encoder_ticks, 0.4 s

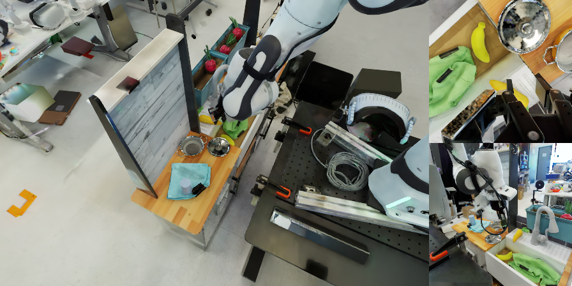R joints -11 47 6 -119 15 181 12, 600 -62 102, 24 4 -97, 55 82 17, 33. Camera 323 494 854, 27 -49 -83, -88 -48 0
1925,2583,2113,691,2223,4105,2187,33

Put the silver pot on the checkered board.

2185,2595,2023,692,2521,4135,2603,32
